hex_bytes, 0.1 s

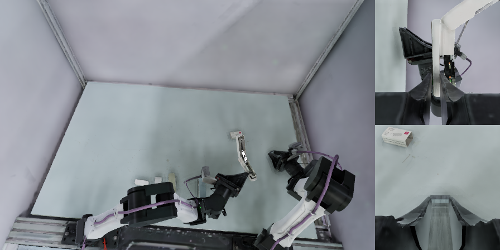R 402 903 441, -42 16 89, 90 0 43, 24. L 234 825 309, 54 -1 84, -1 -100 -1, 9. Camera 938, 2 84 54, 100 -2 0

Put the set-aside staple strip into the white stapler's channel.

8147EC7F58007CC852FFF800800800800800800FFF
